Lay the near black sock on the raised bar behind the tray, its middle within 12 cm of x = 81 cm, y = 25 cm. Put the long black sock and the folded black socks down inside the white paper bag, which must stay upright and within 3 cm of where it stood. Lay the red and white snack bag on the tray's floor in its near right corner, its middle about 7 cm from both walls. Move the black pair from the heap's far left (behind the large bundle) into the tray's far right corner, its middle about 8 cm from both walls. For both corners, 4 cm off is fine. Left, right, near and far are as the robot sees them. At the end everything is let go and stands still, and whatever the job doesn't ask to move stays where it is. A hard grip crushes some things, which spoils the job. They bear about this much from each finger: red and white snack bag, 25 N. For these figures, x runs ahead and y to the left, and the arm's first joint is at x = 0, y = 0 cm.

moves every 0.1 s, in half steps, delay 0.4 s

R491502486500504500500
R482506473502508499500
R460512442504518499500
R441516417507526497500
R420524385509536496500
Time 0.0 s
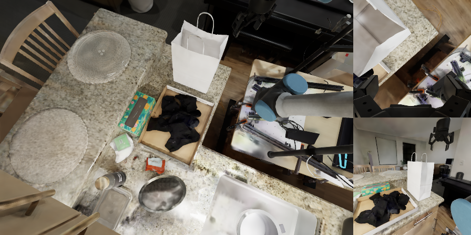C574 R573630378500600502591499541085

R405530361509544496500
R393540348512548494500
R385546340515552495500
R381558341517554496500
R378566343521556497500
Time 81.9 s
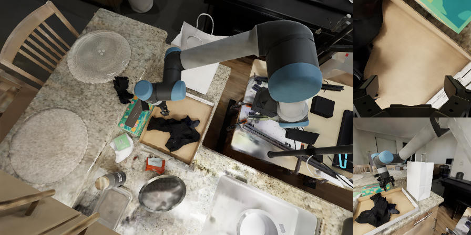C574 R490710329525596514482491598085

R471510432493536504500
R482510455495522503500
R489508475498512501500
R495508485
R498508491
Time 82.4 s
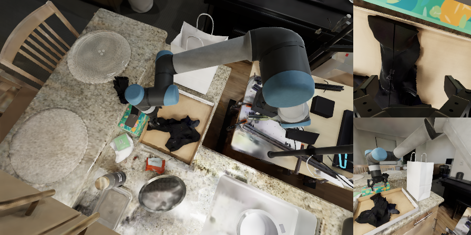C574 R481708312521598499516498599085

R499508494
R499506496
R499506498
hold
hold
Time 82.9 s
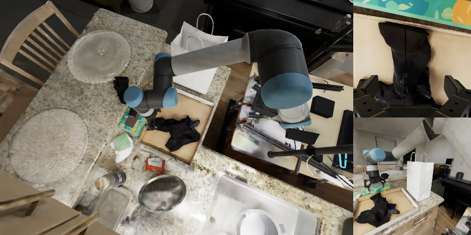C574 R480708308520598496523499597085

hold
hold
hold
R504510501
R506520499
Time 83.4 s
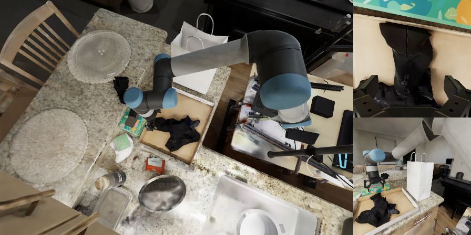C574 R479709307520598496523500597085

R510532500
R510530500
R511536498
R513540499
R513546499
R515548499
R515548499
R513538499
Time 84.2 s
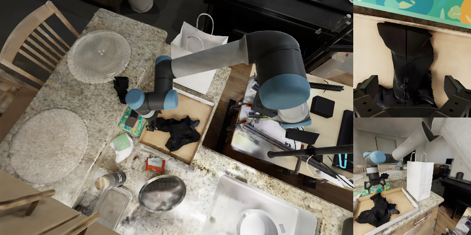C574 R480713307520598496523500597085

R513536499
R511534498
R511532498
R511532498
R509526498
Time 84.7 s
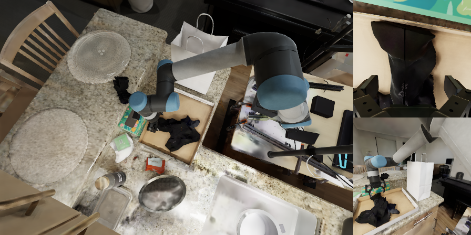C574 R481719307520598496523500597085

R509526498
R509524498
R508524500
R508524500
R508522500
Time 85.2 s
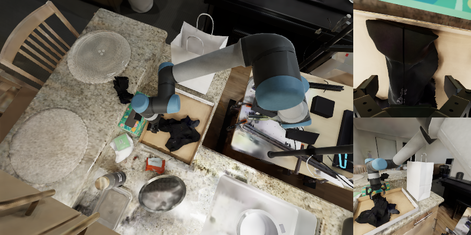C574 R482723307520598496523500597085

R508520500
R508518500
R508518500
R506514499
R506512499
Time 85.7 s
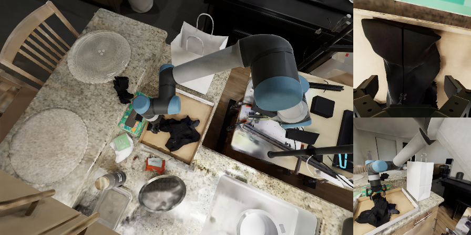C574 R483726307520598496523500597085

R506512499
R506512499
R506512499
R507512497
R507512497
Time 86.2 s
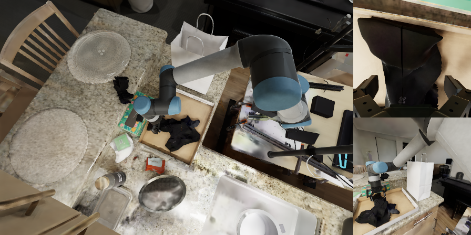C574 R483728307520598496523500597085

R507512497
R506512499
R506512499
R506512499
R506512499
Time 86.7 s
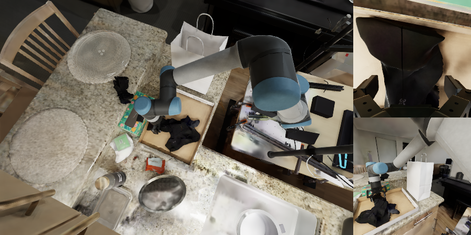C574 R484729307520598496523500597085

R506512499
R506510499
R504508499
R504506499
R504504499
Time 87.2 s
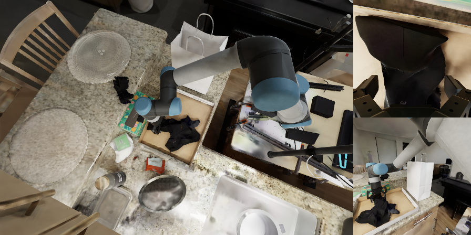C574 R484730306520598496523500597085

R504504499
R504502501
hold
hold
hold
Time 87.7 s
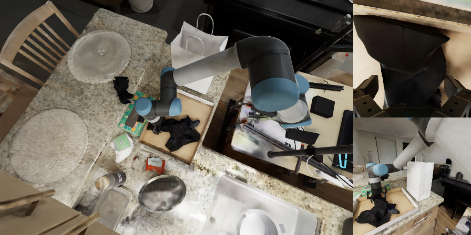C574 R484731306520598496523500597085

hold
hold
hold
hold
R498498500500500500460
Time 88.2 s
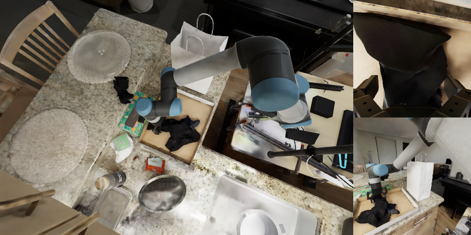C574 R485732306520598496523499597085

R498496500500500500460
R498494500500500500460
R498492500
R498490500500500500460
R500490500500500500460
R498490500500500500460
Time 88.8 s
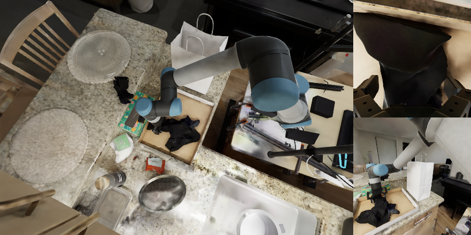C574 R485732306520598496523499597077

R498488500500500500460
R498490500
R498490500
R498490500
R496492499
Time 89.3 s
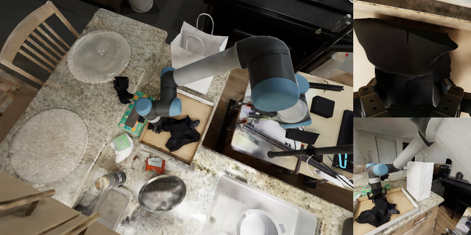C574 R485731306521598496523499597067

R496492501
R498494500
R498496500
hold
hold
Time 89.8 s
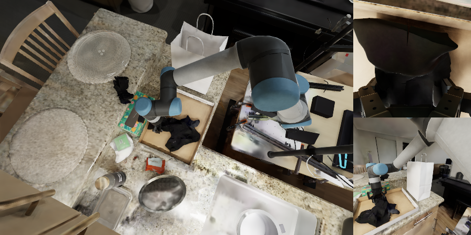C574 R485731306521598496523499597067

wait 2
R500490500
R500478500
R500476500
R502468500
R501464502
R501458502
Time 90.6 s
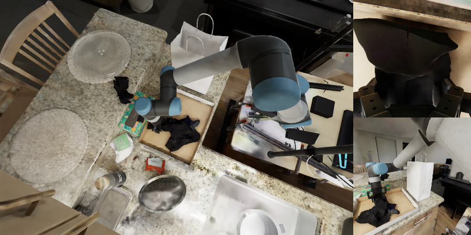C574 R484729306521598496523499597067

R500464502
R501462502
R501460504
R501456504
R501452506
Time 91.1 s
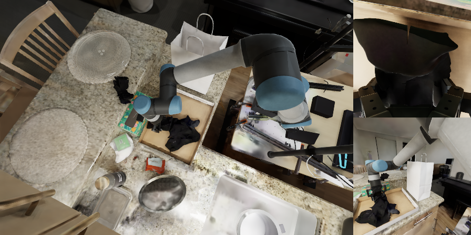C574 R485725306521598496523499597067

R501454506
R503454507
R503454507
R503452507
R503452507
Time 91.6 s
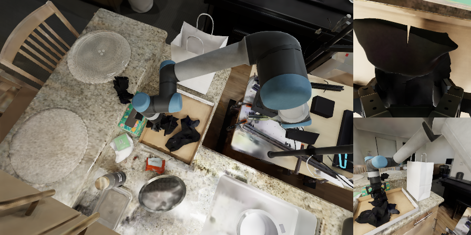C574 R485718307521598496523499597067

R501454506
R501454506
R501454506
R501464506
R501474506
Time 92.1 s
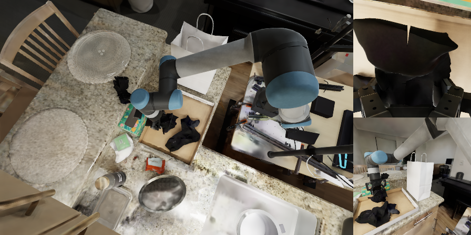C574 R485711307521598495523500597067

R501486504
R501492504
R500498502
hold
hold
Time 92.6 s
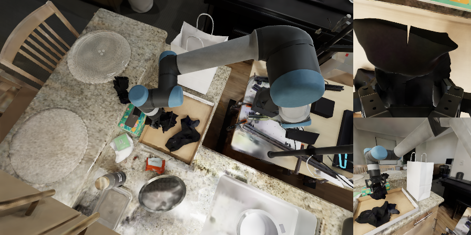C574 R485705308521598495523500597067

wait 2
R505502513502492500490
R512502527502482499490
R525502559507464496490
R537502587510450492490
R550504612512436491490
R558506630515426487490
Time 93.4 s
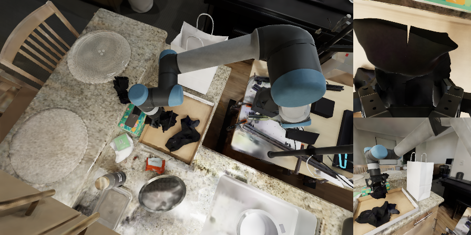C574 R485704309521598496522499597067

R555518626513430489490
R552530615513436489490
R542544592510450492490
R535554572508462494490
R525564551505474495490
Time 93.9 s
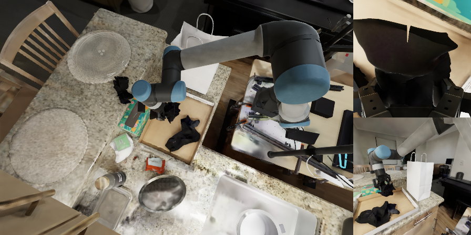C574 R490705322523597507496494600067

R518572537503482497490
R515578526502490499490
R512584517500494498490
R511580513
R510574509
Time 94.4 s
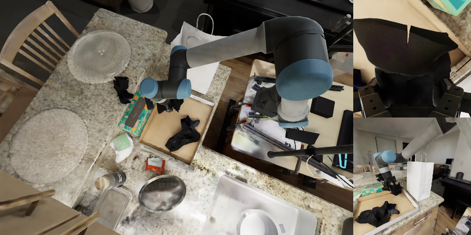C574 R496711335524595518471489595067

R509556506500500498518
R507540504500500498518
R506526501500500498518
R506518501500500498518
R506514499499500498513
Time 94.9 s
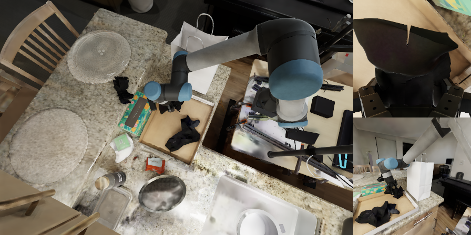C574 R497721338523595519468489594066

R506512499
R506510499
R504508499
R502504499
hold
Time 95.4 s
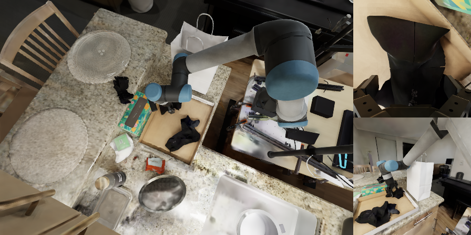C574 R497724338523595520468489594084

hold
hold
hold
hold
hold
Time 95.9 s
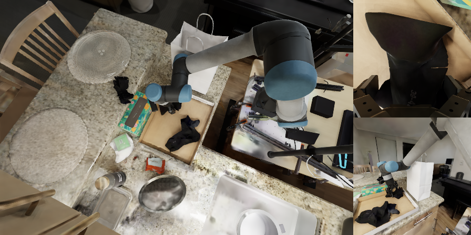C574 R498726338524595519467490594084

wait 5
R494482499
R491468496
R481434492
R473406485
R465384463501502502485
R462372444503504505485
R463388401506510510485
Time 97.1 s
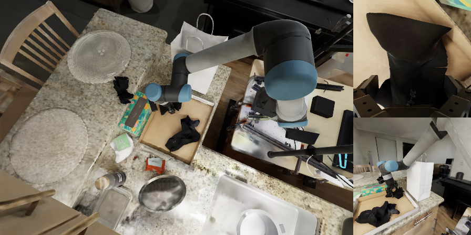C574 R498724338524595519467490594084

R465406367507516514490
R468432335510520517500
R471452315510524519500
R474466303512524521500
R475476295512526521500
